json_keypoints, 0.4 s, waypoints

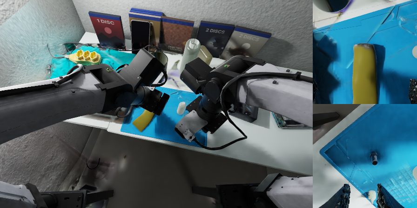R 219 -158 75, -2 -3 -100, 78 62 -3, 30. L 316 0 97, 43 -28 -85, -53 -85 1, 94. Camera 48 -1 549, 47 -3 -88, -4 -100 2
{"right": {"points": [221.9, -154.6, 195.3, 199.6, -173.2, 76.2, 238.8, -142.3, 74.5]}, "left": {"points": [263.6, 34.5, 199.8, 285.5, -48.0, 98.0, 345.8, 48.7, 96.4]}}

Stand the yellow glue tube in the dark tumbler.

{"right": {"points": [215.2, -157.5, 195.2, 196.8, -174.8, 75.4, 233.6, -142.4, 75.1]}, "left": {"points": [270.3, 26.7, 177.2, 294.8, -54.5, 74.9, 353.4, 43.4, 74.8]}}
